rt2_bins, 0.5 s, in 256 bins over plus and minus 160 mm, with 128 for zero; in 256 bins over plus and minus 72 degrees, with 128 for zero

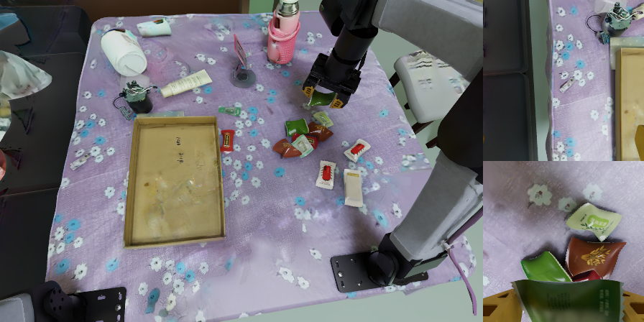R 386 -256 102, 2 0 -100, -59 -81 -1, 48. L 275 347 319, 49 -1 -87, -2 -100 0, 93. Camera 29 12 559, 41 -10 -90, -13 -99 5

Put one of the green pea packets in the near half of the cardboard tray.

0 64 222 135 128 127 150 127 128 128 128 128 128 128 0
